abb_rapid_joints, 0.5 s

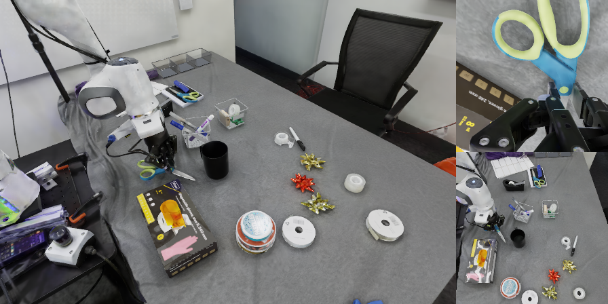R joints 17 23 -25 -151 21 178 32, 416 -136 46, 7 -15 -99, 87 50 -2, 21. Camera 264 -721 618, 40 62 -67, 82 -57 -5
MoveAbsJ [16.7,23.1,-25.3,-151.5,20.7,178.5,31.5], vmax, fine, tool0;
g_MoveTo 21.4;

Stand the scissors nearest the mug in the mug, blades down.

MoveAbsJ [12.3,8.0,-34.9,-135.3,20.2,132.6,26.4], vmax, fine, tool0;
g_MoveTo 0.0;
